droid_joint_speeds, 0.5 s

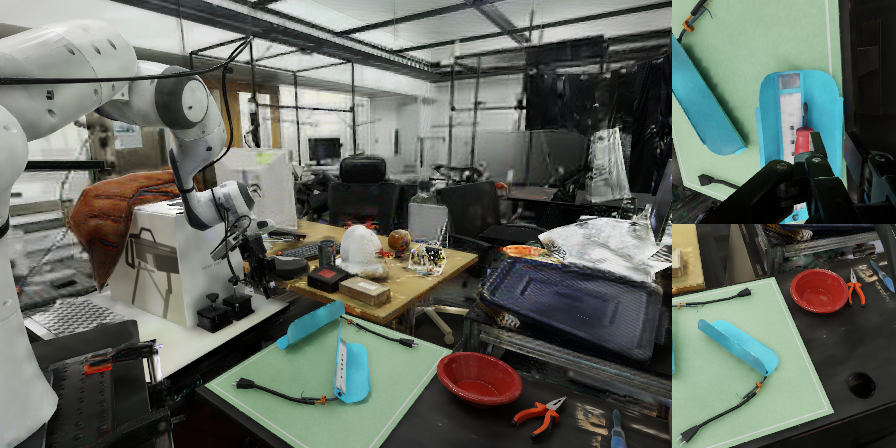R joints 36 62 10 -79 -41 114 56, 522 348 130, 10 -54 -84, -17 82 -55, 22. Camera 146 -540 552, 55 80 -23, 82 -57 -2

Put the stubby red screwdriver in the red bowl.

[-0.01, 0.00, 0.01, 0.00, 0.00, 0.00, 0.00, 0.75]
